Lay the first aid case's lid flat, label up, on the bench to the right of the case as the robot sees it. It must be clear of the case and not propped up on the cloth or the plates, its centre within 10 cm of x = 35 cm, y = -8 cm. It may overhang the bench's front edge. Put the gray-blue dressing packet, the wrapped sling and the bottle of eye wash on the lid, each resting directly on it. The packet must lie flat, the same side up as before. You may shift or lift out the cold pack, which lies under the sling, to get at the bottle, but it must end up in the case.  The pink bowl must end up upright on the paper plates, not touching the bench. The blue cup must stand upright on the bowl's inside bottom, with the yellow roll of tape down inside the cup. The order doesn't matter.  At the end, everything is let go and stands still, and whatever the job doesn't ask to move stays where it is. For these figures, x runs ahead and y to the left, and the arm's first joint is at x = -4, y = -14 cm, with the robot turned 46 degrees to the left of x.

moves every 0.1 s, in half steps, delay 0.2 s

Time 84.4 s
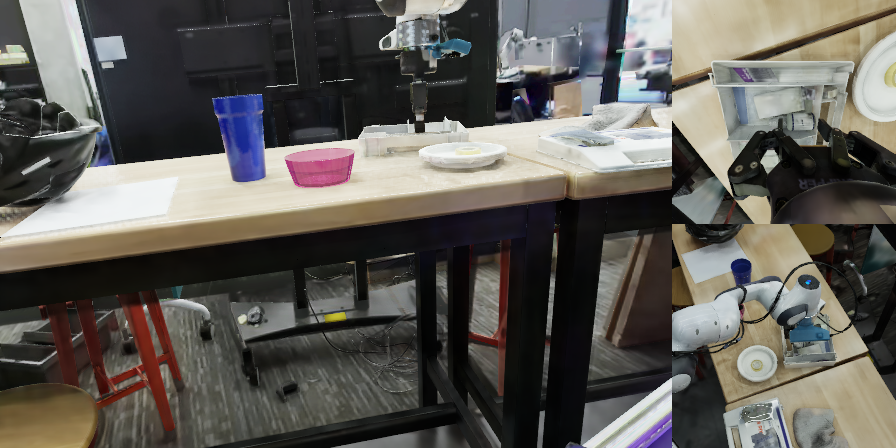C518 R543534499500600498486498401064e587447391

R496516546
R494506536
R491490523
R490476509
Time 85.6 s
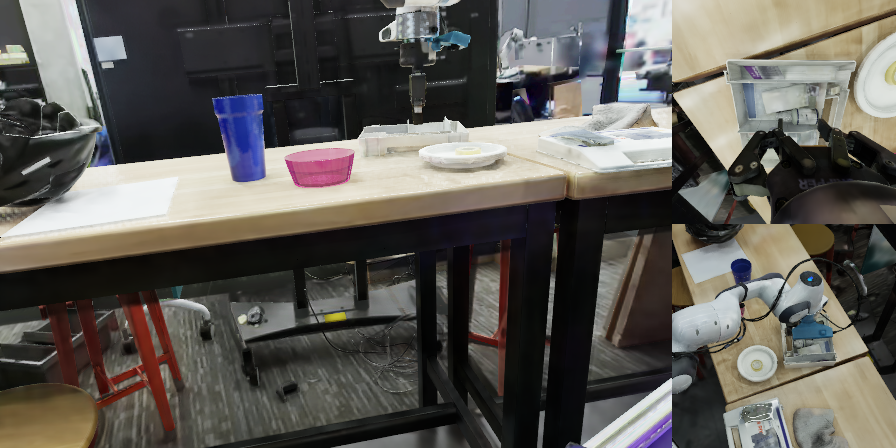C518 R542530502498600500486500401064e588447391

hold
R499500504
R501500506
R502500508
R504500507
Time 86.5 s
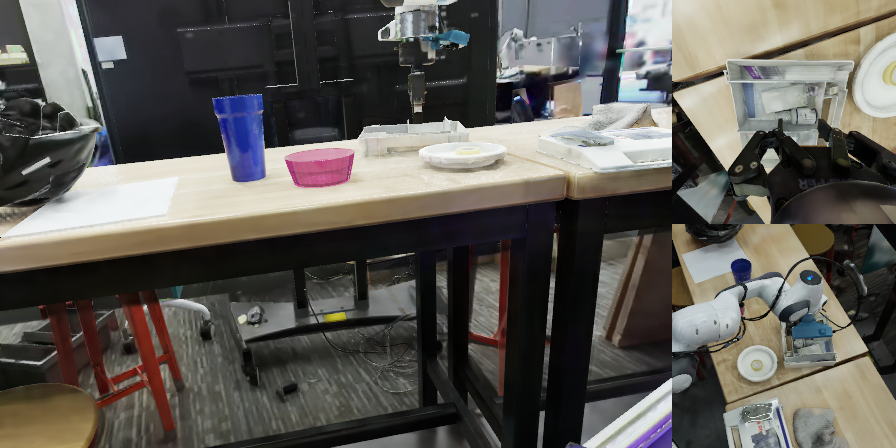C518 R542530502499600500486499401064e587447391

hold
hold
hold
hold
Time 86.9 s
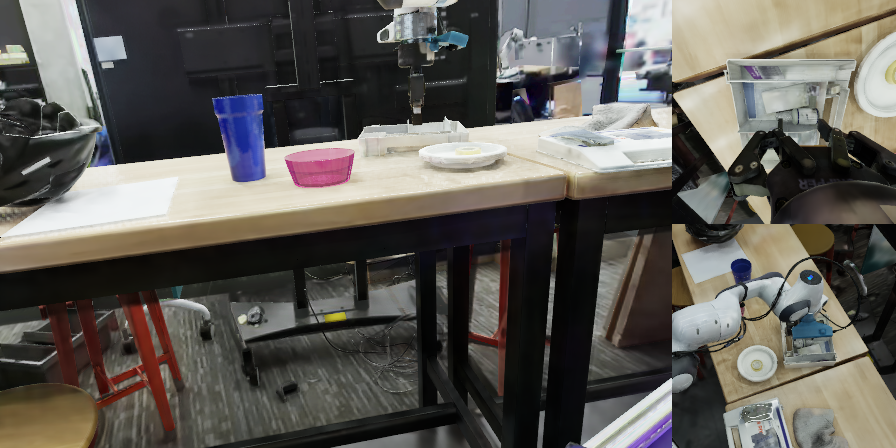C518 R542531502500600500486500401064e587448392

R498508492486500501508
R497518486474498504508
R494518493475500506506
R490524500477498507500
R488524503479498509500
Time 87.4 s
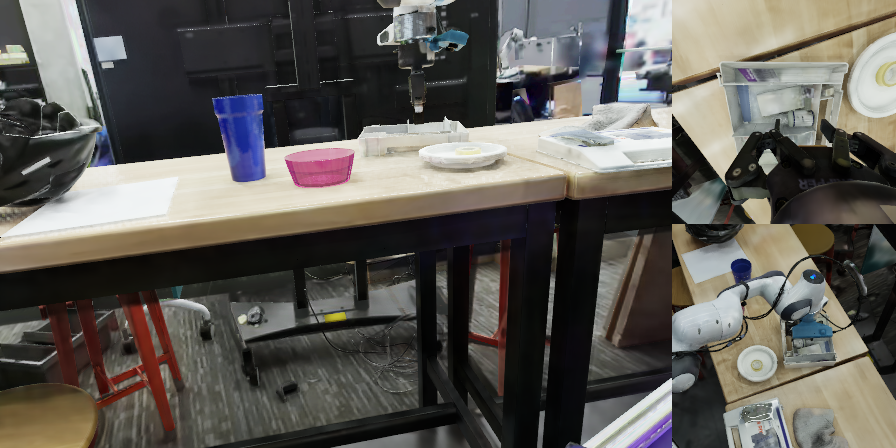C518 R543531500501600493485493401072e586449393

R484522502480496511500
R484516502482496512500
R485514506488494511500
R487514507493494512500
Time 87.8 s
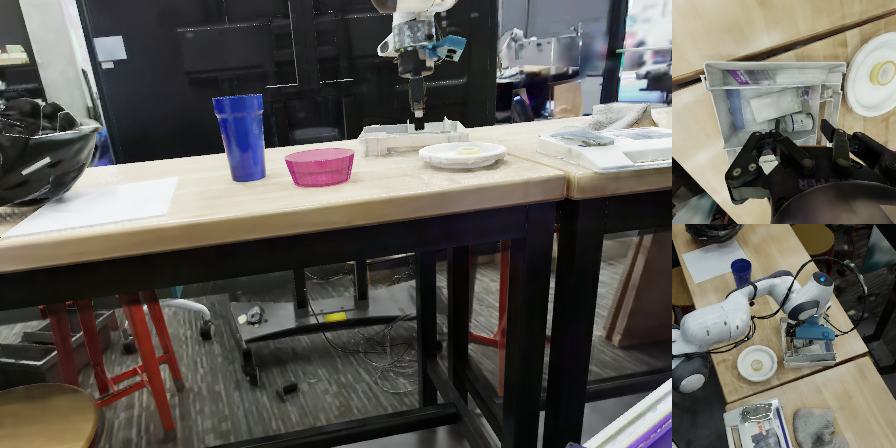C518 R543535499502599483483483403072e585455399

R488514503494494512500
R488510501496494511500
R490508500496494511500
R490508500496494511500
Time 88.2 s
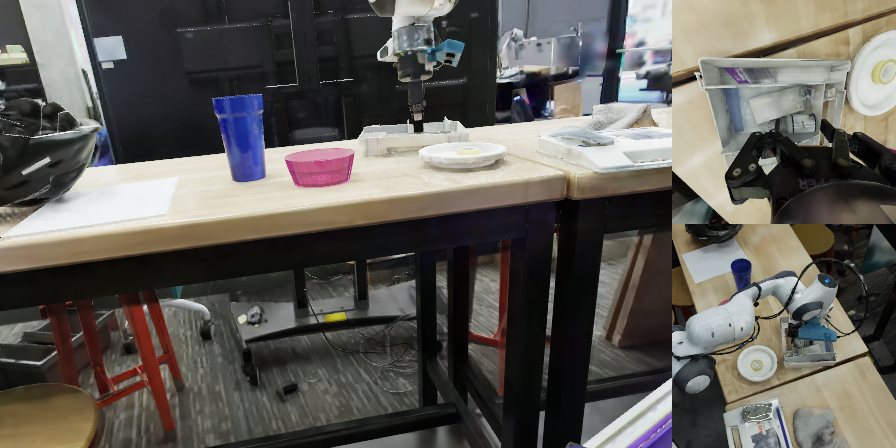C518 R543536499501598480484481403072e584458401

R490508500496494511500
R490508500496496511500
R490508500496496511500
R490506500498496509500
R492506500497496505500
R494506499
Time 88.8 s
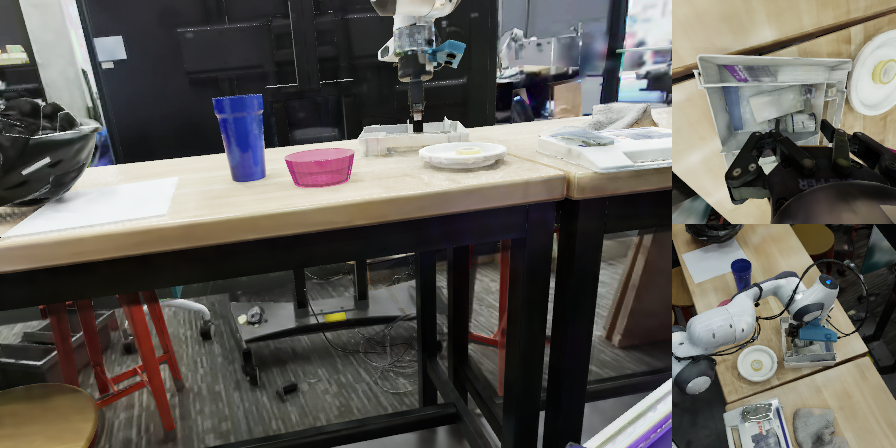C518 R542536499499598479485479403072e585458402

R494506499
R496508499
R496508499
R498508499
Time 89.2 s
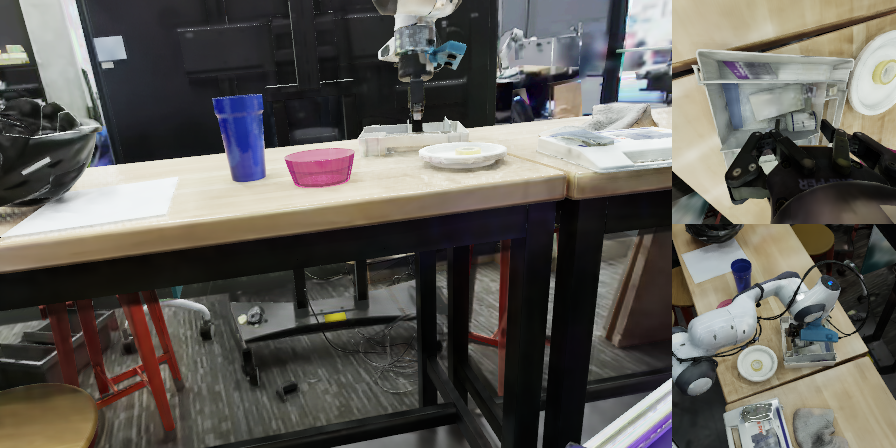C518 R542536500497598479487479403072e586459402

R500508498
R500508498
R500508498
R500508498508502498500
R500510500516502496500
R500510502516502496500
R501508498516502496500
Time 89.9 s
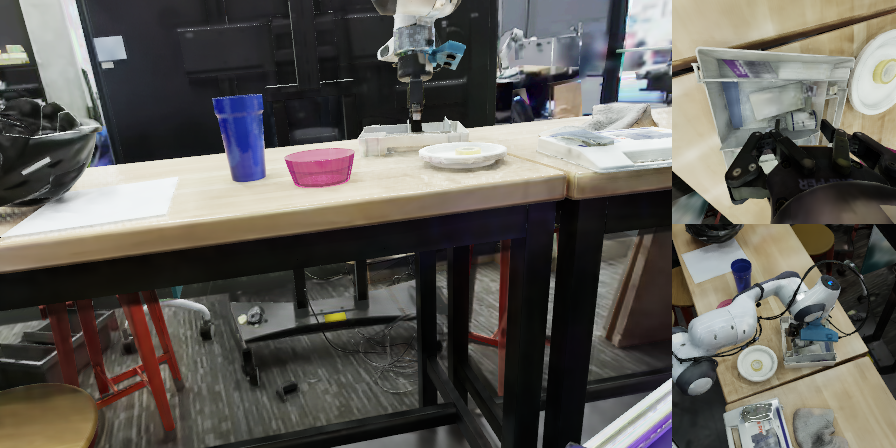C518 R541536500497598479487479403072e585459402

R506508499511502495500
R509510502509502494500
R510510508509502494500
R511510514509502494500
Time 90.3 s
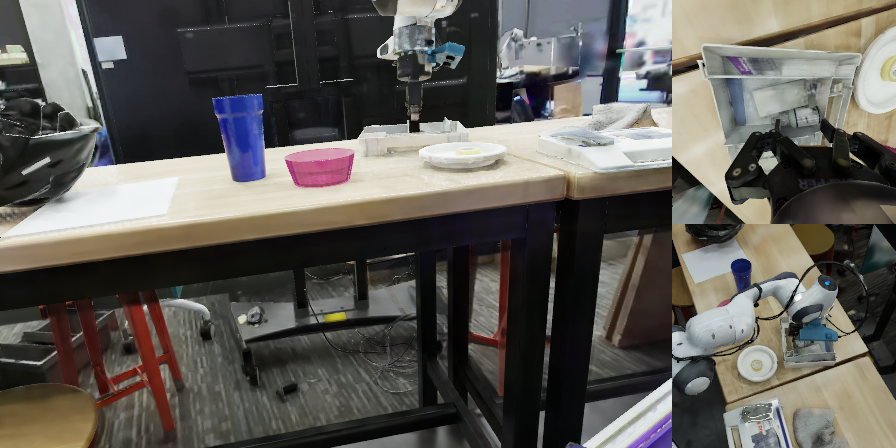C518 R540536501496598483487483402072e586457401

R511510514509502494500
R511510520509502494500
R512510526509502494500
R514510532509502494500
R514510536509502494500
R514510532507500494500
R513508528507500494500
R513508522506500492500
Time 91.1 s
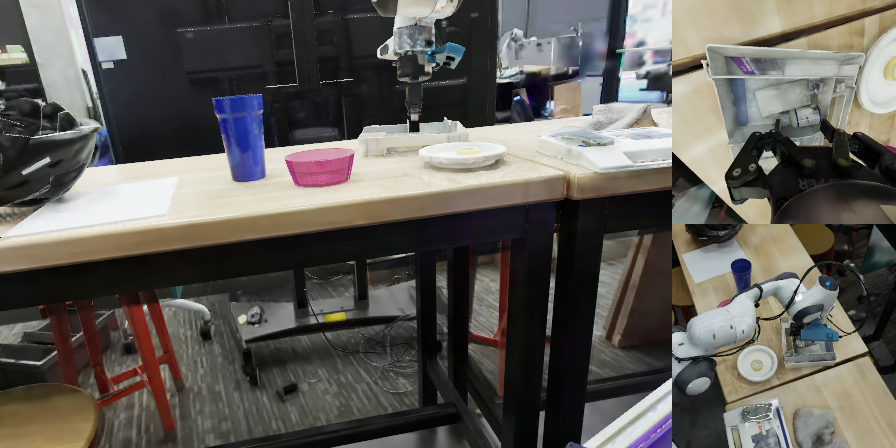C518 R540537503495599484487483402072e586458402

R512508518504500493500
R512508516504500493500
R512508516504500493500
R512508516504500493500
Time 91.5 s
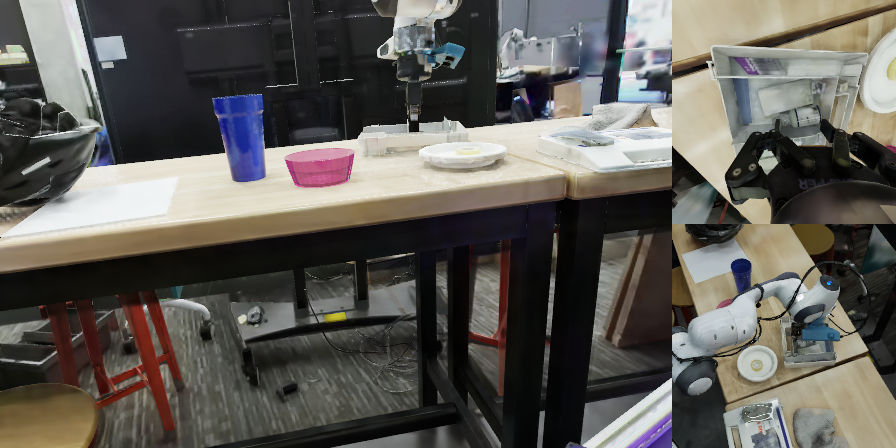C518 R540537504495599484487484402072e586459402

R512508516507500494500
R514508515507500494500
R514508515507500494500
R512506507503496493506
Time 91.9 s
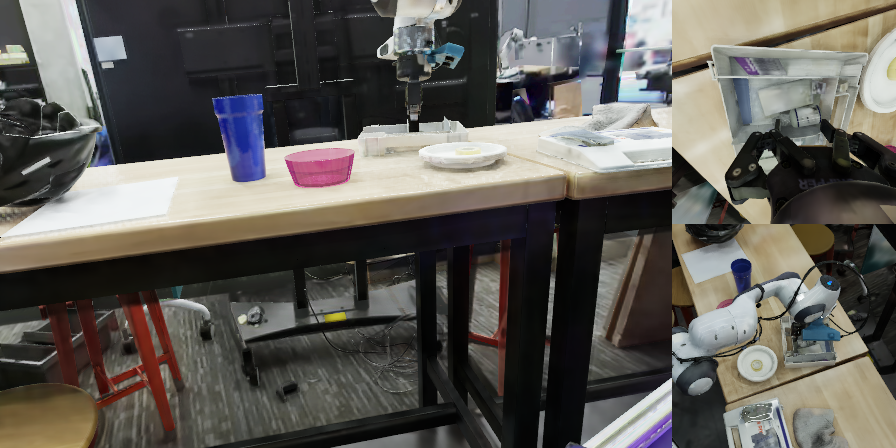C518 R540537504495599484487484402072e585460403

R513504501501494494506
R512502497499492494505
R511496495501490494500
R512494491501486496500
R512494491503486495500
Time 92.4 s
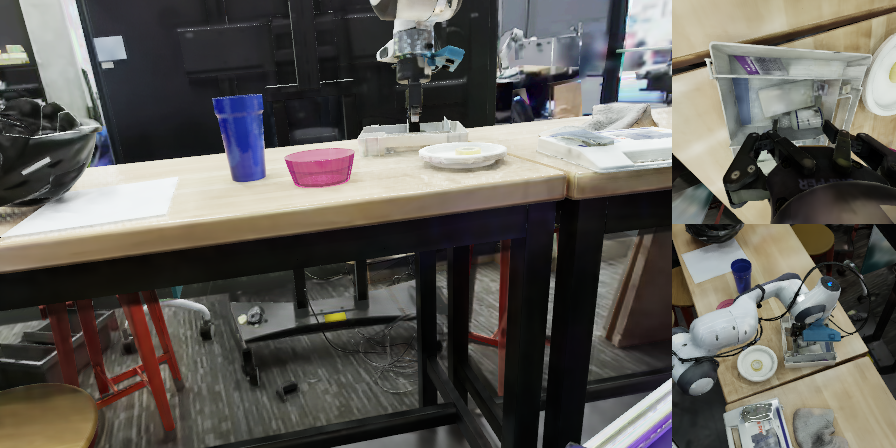C518 R541538504496598483489483402078e585460403

R510494491503486495500
R508498492513490493500
R509502494523494493500
R506504492529498493500
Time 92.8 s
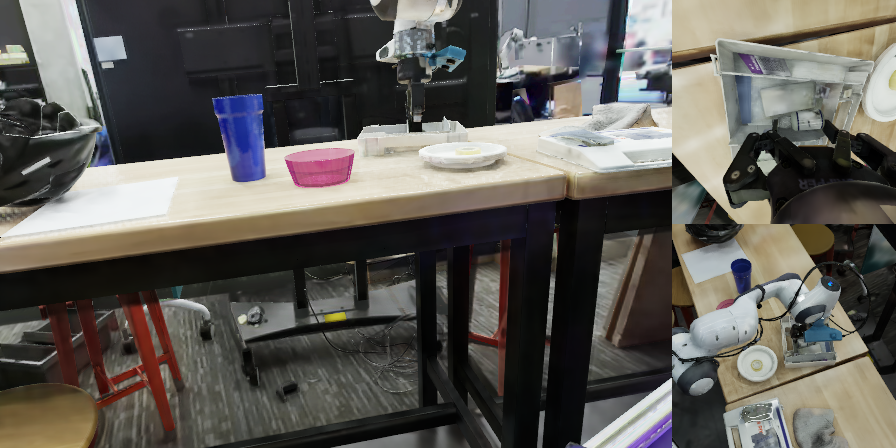C518 R541538504497599483495483402078e585460403

R510504489534498494500
R513504485525500494500
R516502480517502494500
R517500477509502494500
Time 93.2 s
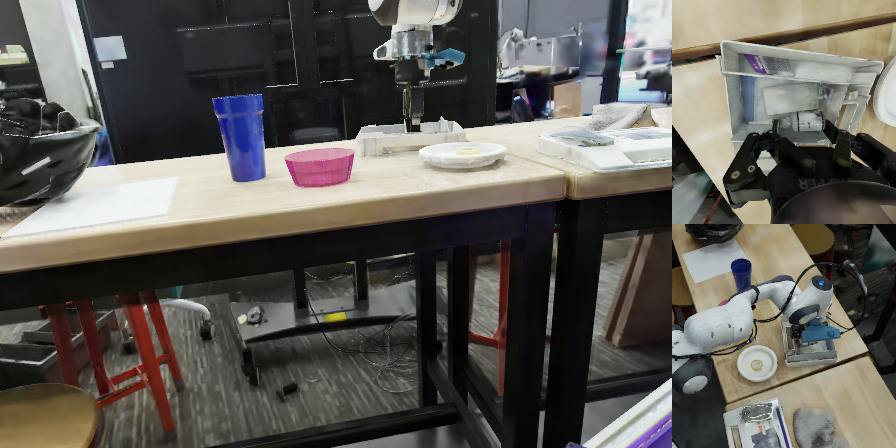C518 R540539506498600494498494400078e585455399

R518496479507504494500
R518496479504504493460
R518496479504504493460
R518498481503504493460
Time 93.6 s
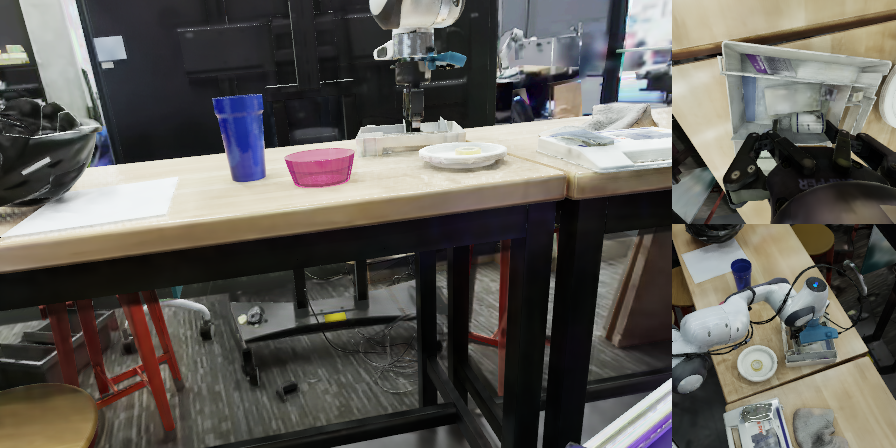C518 R540539506497600498498498400078e586453397

R516502482501504496460
R513502487500502498460
R510504491
R505504497
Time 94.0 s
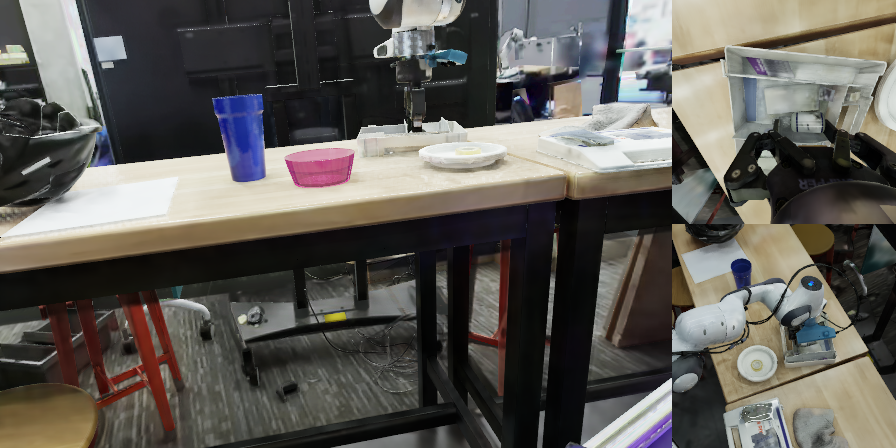C518 R541538504499600501497501400076e586450394

R502504500
R499504502
R499502504
R499502504
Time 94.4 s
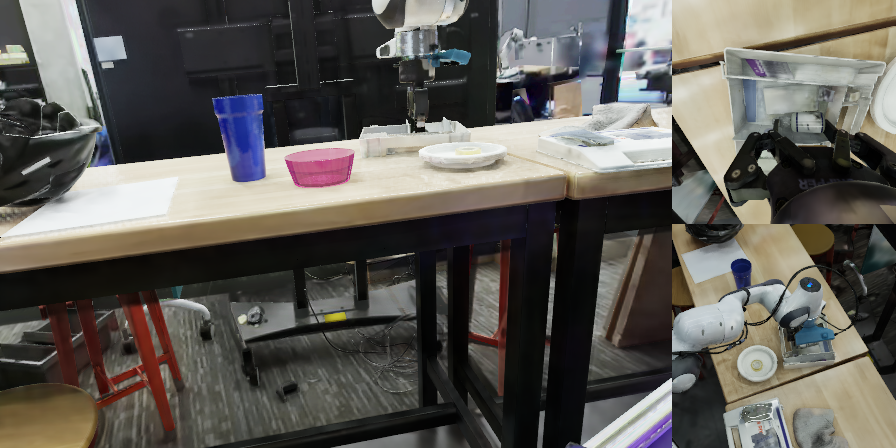C518 R542539503500600500497500400076e586449393

R499502504
R499502504
R499502504
R499502504
R499502504
R499502504
R499502504
R499502504
R499502504
R499500504
R497500505
R497498505
R499498504
hold
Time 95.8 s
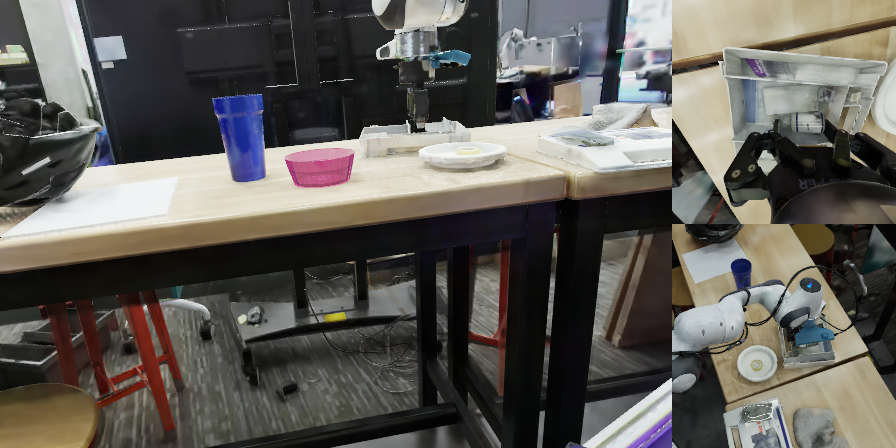C518 R542539503500600500497500400076e586449393

hold
hold
hold
hold
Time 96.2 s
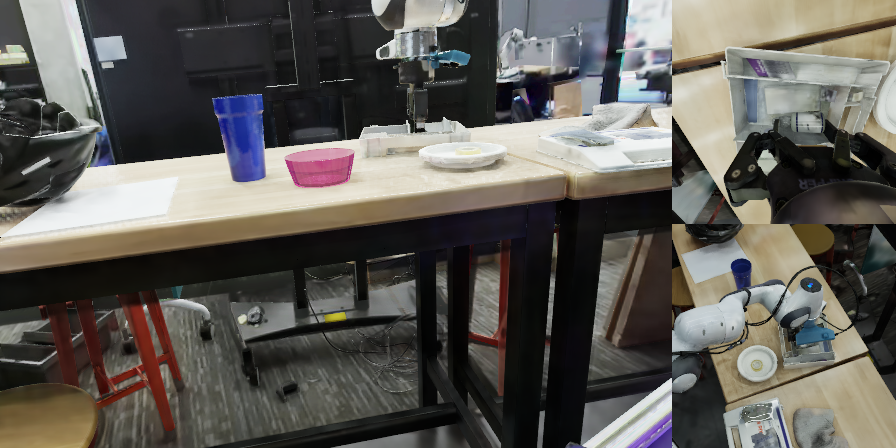C518 R542539503500600500497500400076e586449394

hold
R499500496500500500514
R499500496500500500505
R499500496500500500505
hold
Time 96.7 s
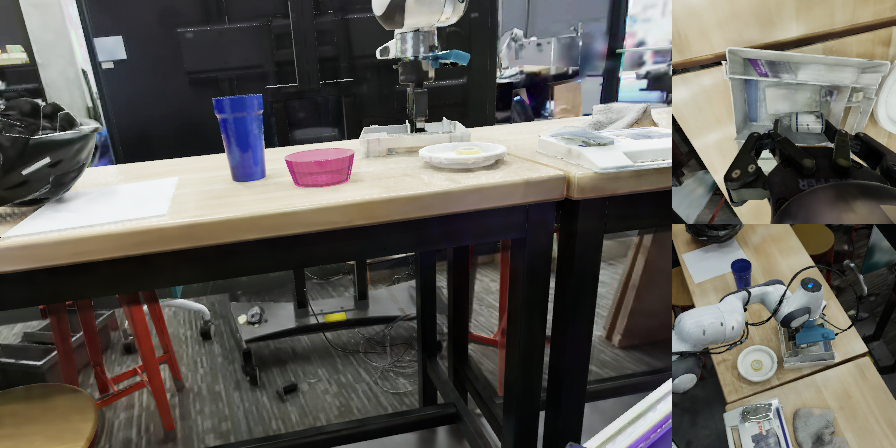C518 R542539503500600500497500400078e586449394

hold
hold
hold
hold
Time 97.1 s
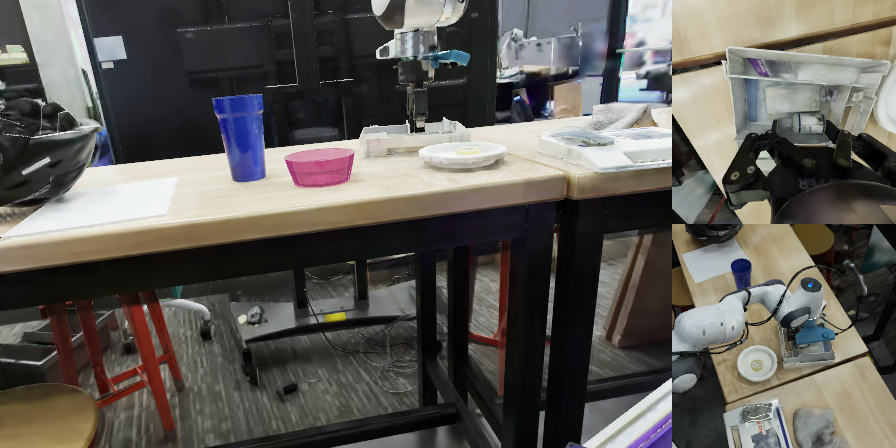C518 R542539503500600500497500400080e586449394

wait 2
R501494498500498500481
R501488496500498500481
R503482493500496500484
R504486491498494499488
R505484485498494499488
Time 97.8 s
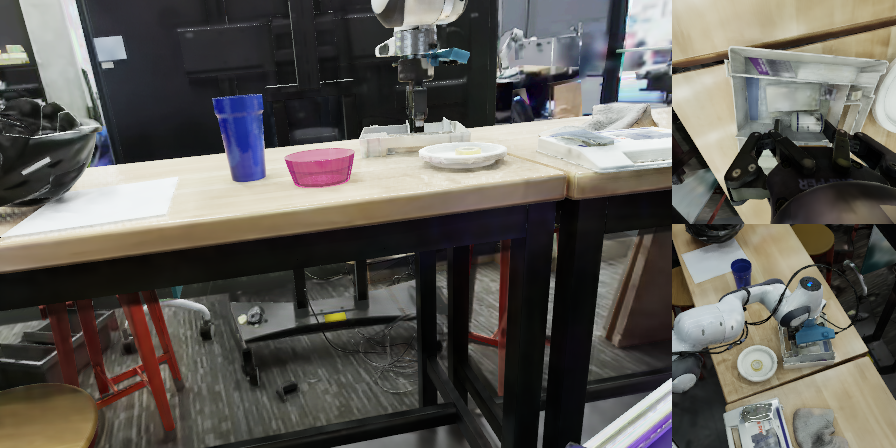C518 R542538503500600501497501400074e586449393

R504482481498494500488
R503486479
R503492477
R503502479
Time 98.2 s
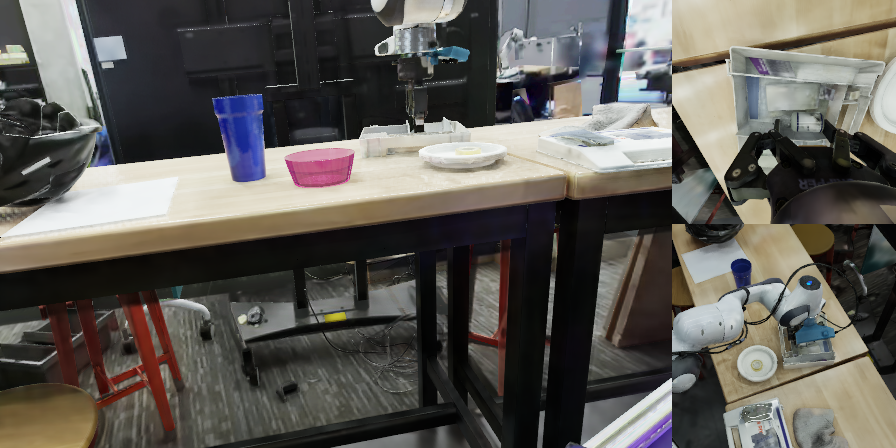C518 R542537503500600501498501400074e586449393

R504508483
R503510487
R503514487
R504512489
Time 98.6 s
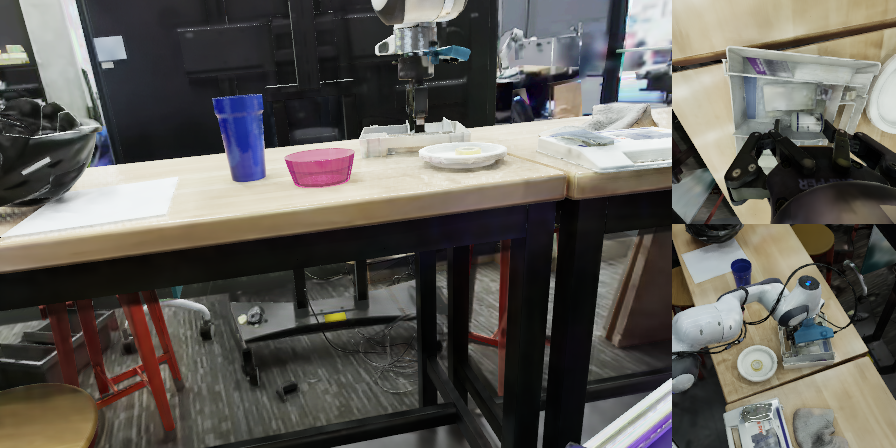C518 R542537502500600500499500400074e587448392

R502508489
R500504492
R500502492
R500502492
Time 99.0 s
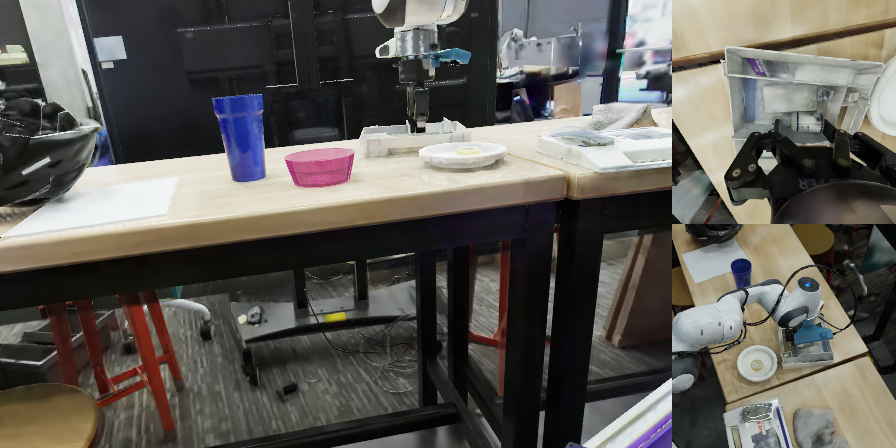C518 R542538501500600500498500400074e587448392

R500502492
R500502492
R500502492
R501502494
R499502494
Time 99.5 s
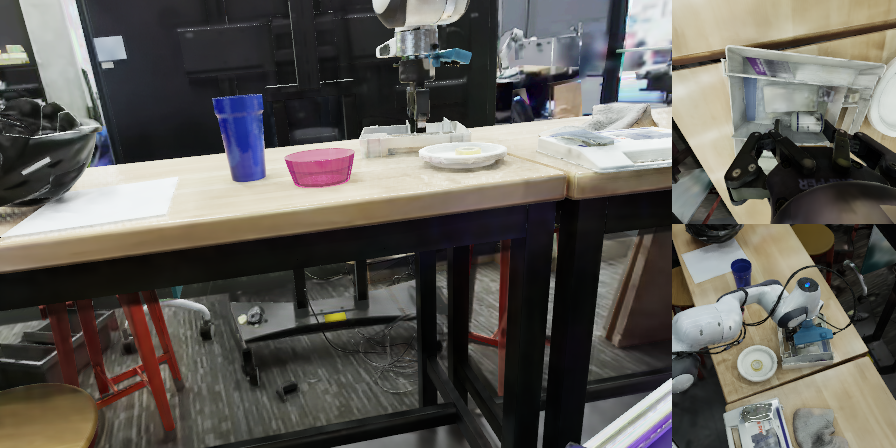C518 R542538501500600501500501400074e587447392

hold
hold
hold
hold
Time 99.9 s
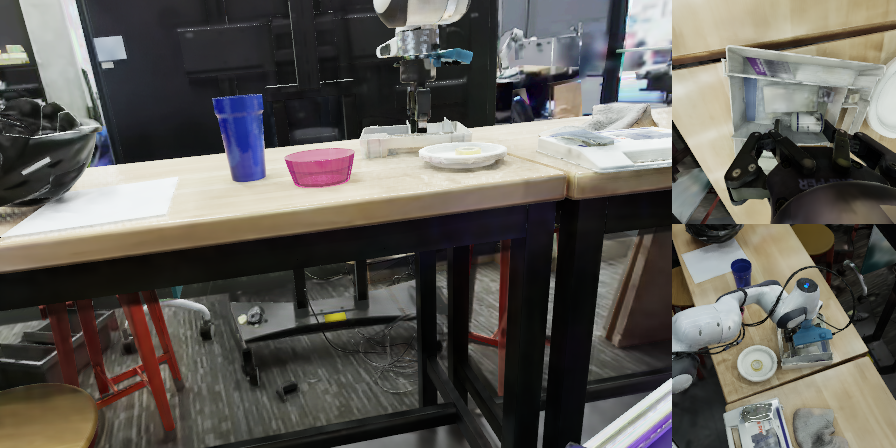C518 R543538500500600501500501400074e587447391

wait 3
R499502506
R499500513
R499500513
R499500513
R499500513500500500514
R499500513500500500507
R499500513500500500507
R499498513
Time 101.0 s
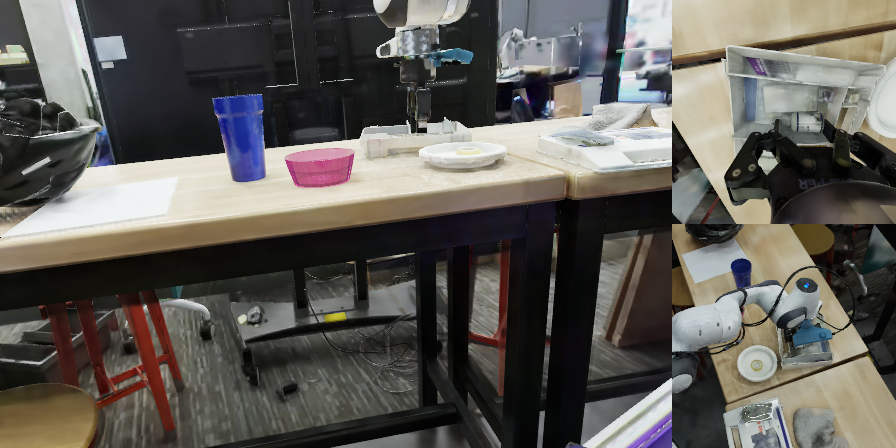C518 R543538500500600500500500400078e587447391

R501496512
R502494510
R503494505
R502496501
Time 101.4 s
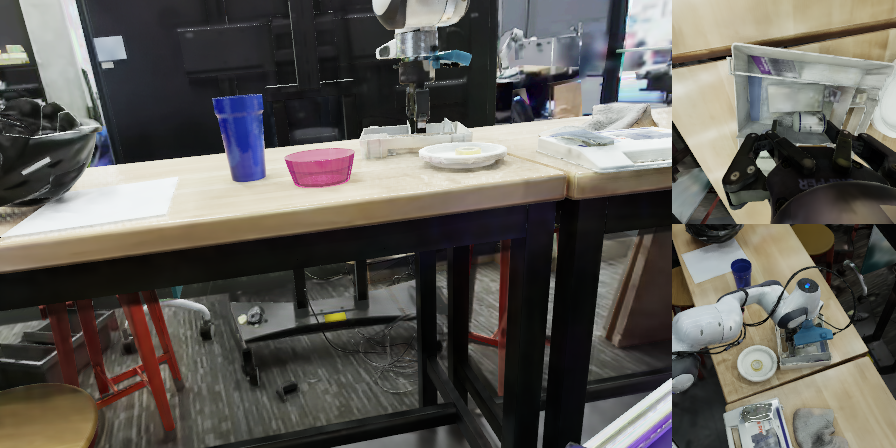C518 R542539501499600501500501400080e587448392

hold
hold
hold
R501494498
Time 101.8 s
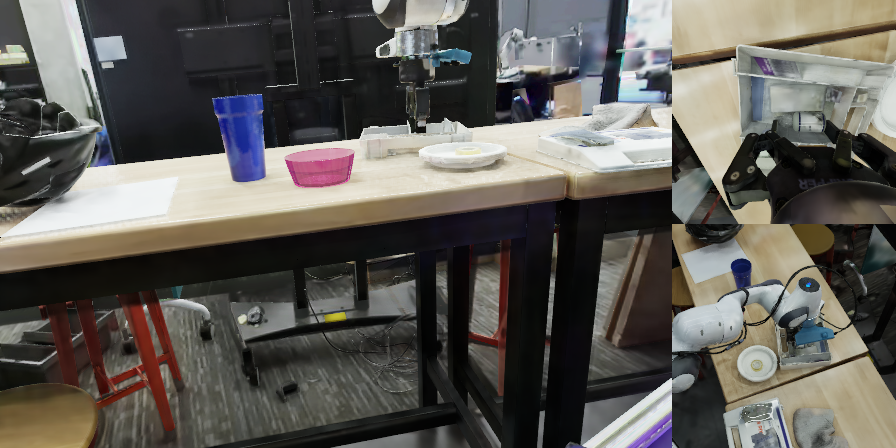C518 R542538502500600501500501400080e587448392

R502490500
R501480498
R501474498
R501472494500500500483
R502472489500500500483
R503476485500500500486
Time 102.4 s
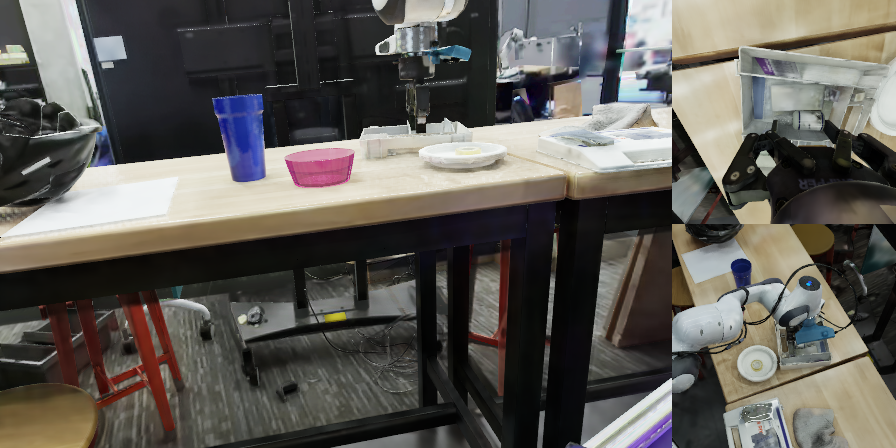C518 R542536502500600500500500400079e587448392

R502482481
R502486483
R504490483
R505492485
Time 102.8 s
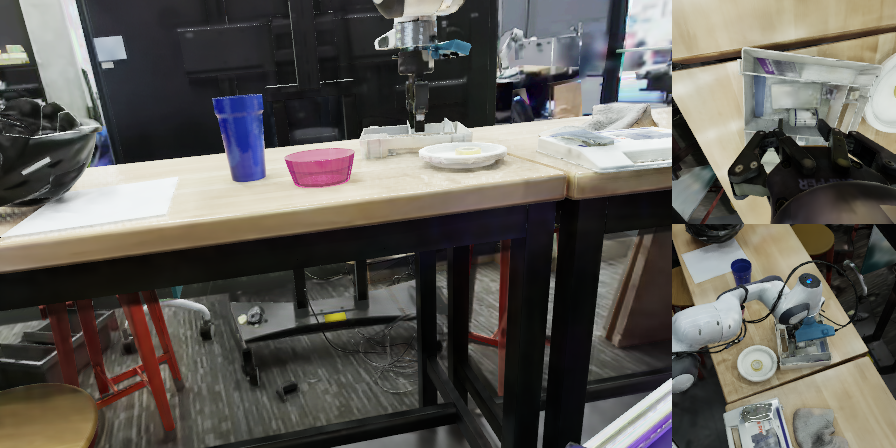C518 R542534502500600500501500400063e587448392

R505492485
R505492485
R505492485
R505494485
R505496486
R504500491
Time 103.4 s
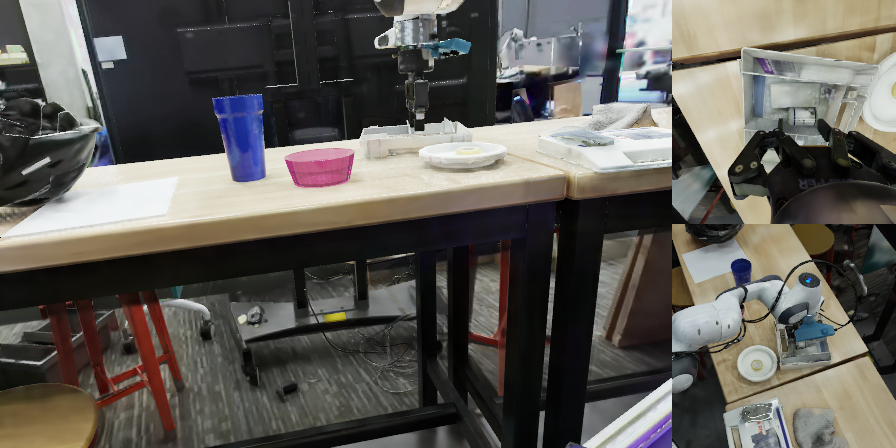C518 R542533501500600500501500400063e587447391

R503502497
hold
R499502506
R499502506
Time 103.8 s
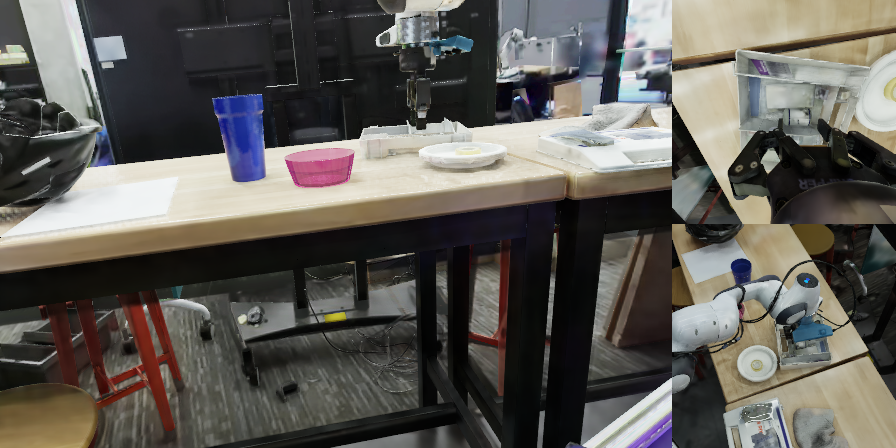C518 R542533499499600499501499400063e588446390

R500502508
R498502509
R497502507
R497502505
R499502504
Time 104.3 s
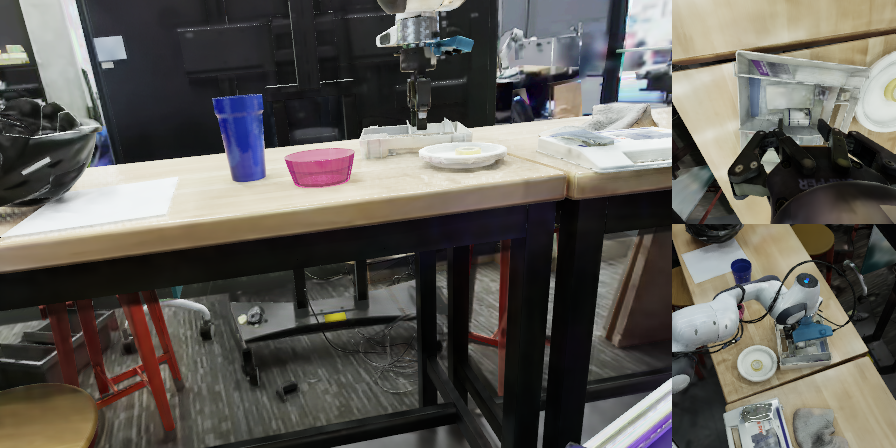C518 R543533499500600500501500400063e588446390

R499502502
hold
hold
hold
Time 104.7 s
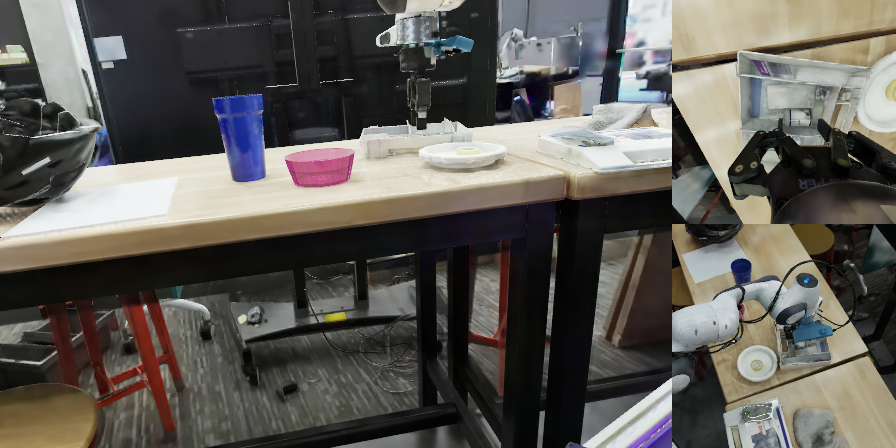C518 R543533500500600500501500400063e588446390

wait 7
R500508500
R500516500500502500500
R502518500
R502520500
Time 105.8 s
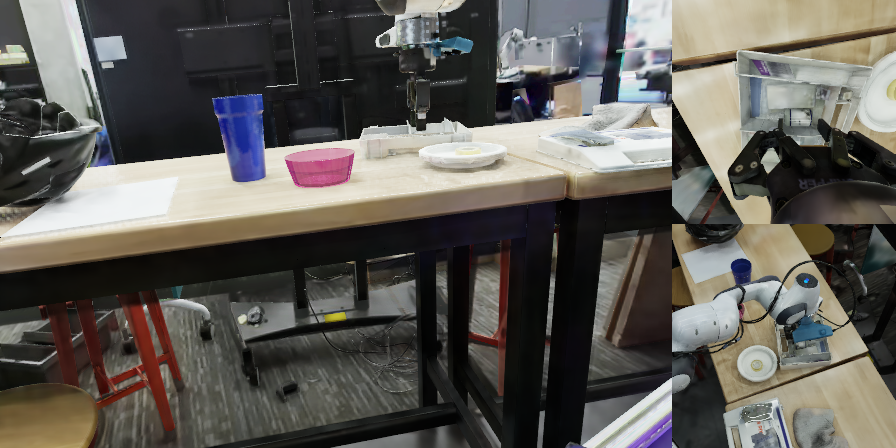C518 R542533500500600500500500400063e588446390

R501520498
R501516498
R501516498
R501518498
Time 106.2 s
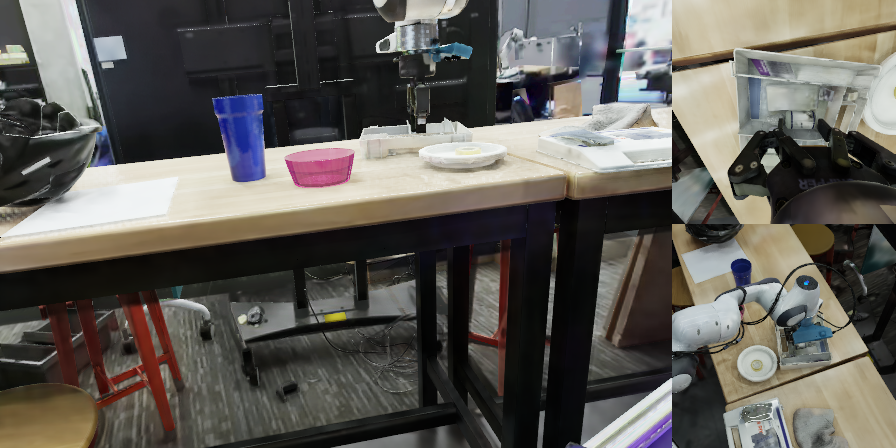C518 R542536500500600501500501400063e587447391

R503518495
R503516493
R502512491
R502512491
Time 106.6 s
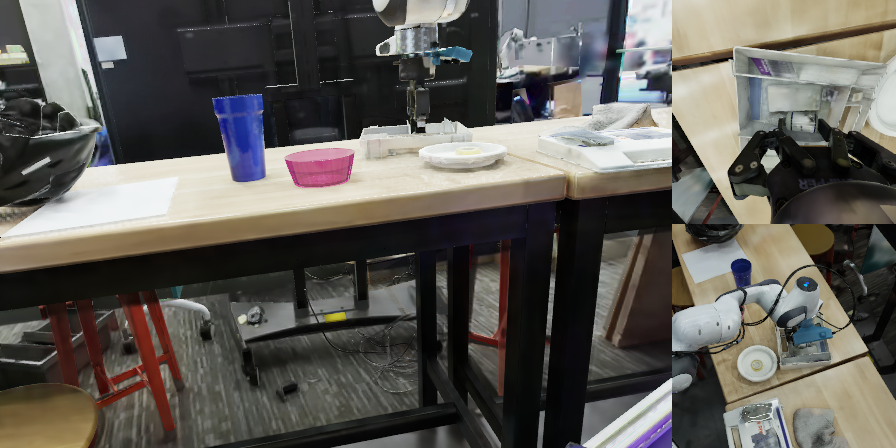C518 R542537501500600501500501400063e587447391

R502512491
R504512491498500499460
R504512491498500499460
R504512489496500499460
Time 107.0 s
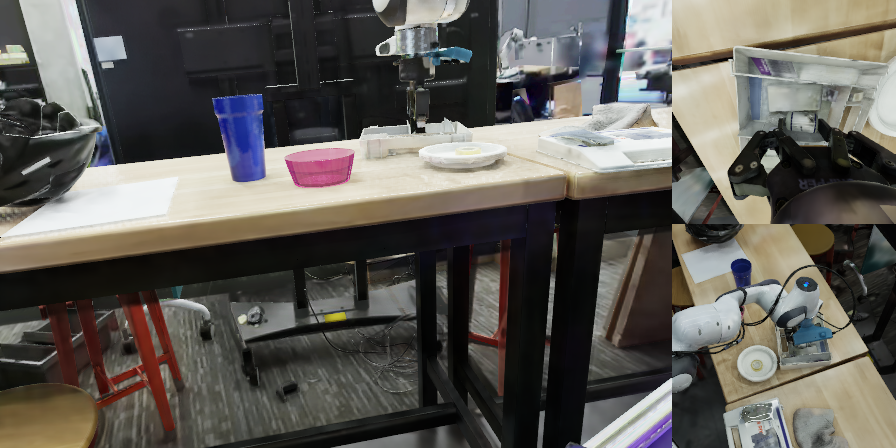C518 R542537501500600502500502400062e587447391

R506520490496500499460
R506518490496500499460
R506518490496500499460
R506518490
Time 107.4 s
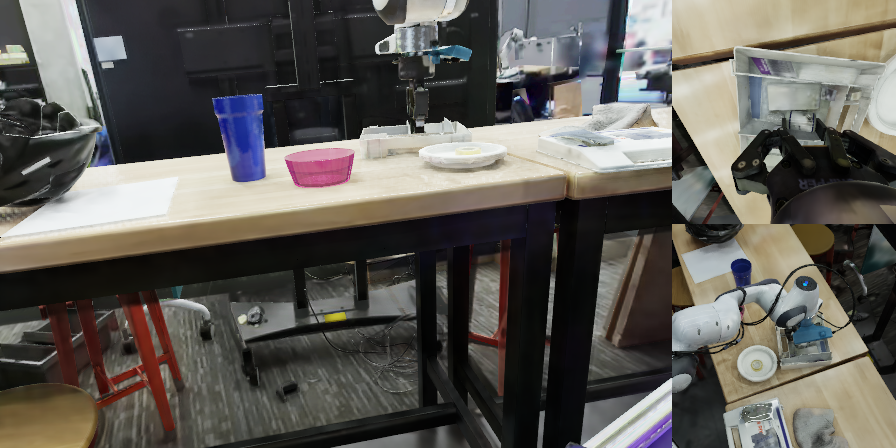C518 R542537501500600502500502400052e587447391

R506518490
R506518490
R506518490
R506518490
R506518490
R506518490
R506518490
R506518490
R506518490
R506518490
R506518490
R506484490
R508448490
R510410489
R510372491
R532358478
R553362463
